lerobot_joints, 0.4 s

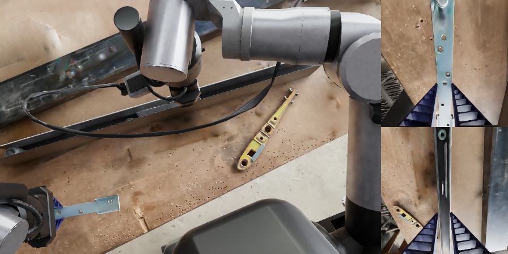R joints 59 -174 -86 -83 -116 83 -113, 402 -75 177, 0 0 -100, 100 -10 0, 24. L joints -84 102 -86 -129 98 67 -33, 258 307 72, -1 0 -100, 98 -22 -1, 26. Camera 189 -1 891, 17 -7 -98, -38 -92 0
{"right_j1.pos": 58.8, "right_j2.pos": -174.1, "right_j3.pos": -86.2, "right_j4.pos": -83.3, "right_j5.pos": -116.0, "right_j6.pos": 83.0, "right_j7.pos": -113.3, "right_grip.pos": 23, "left_j1.pos": -83.9, "left_j2.pos": 102.4, "left_j3.pos": -86.5, "left_j4.pos": -129.1, "left_j5.pos": 97.8, "left_j6.pos": 66.8, "left_j7.pos": -33.2, "left_grip.pos": 25}

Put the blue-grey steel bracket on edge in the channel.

{"right_j1.pos": 58.8, "right_j2.pos": -174.1, "right_j3.pos": -86.2, "right_j4.pos": -83.3, "right_j5.pos": -116.0, "right_j6.pos": 83.0, "right_j7.pos": -113.3, "right_grip.pos": 24, "left_j1.pos": -92.8, "left_j2.pos": 107.5, "left_j3.pos": -78.4, "left_j4.pos": -128.0, "left_j5.pos": 109.7, "left_j6.pos": 79.5, "left_j7.pos": -30.3, "left_grip.pos": 0}
